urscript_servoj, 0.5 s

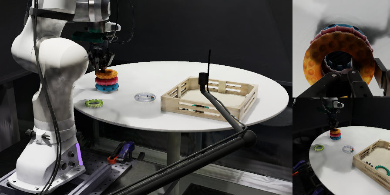R joints -14 13 34 -127 -12 136 28, 517 180 70, 0 0 -100, 0 100 0, 25. Camera -813 -697 503, 85 42 -32, 45 -89 0
servoj([-0.2517, 0.2338, 0.5905, -2.2170, -0.2012, 2.3790, 0.4846])
rq_move(183)

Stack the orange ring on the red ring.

servoj([-0.2498, 0.2281, 0.5908, -2.2176, -0.1964, 2.3736, 0.4849])
rq_move(147)
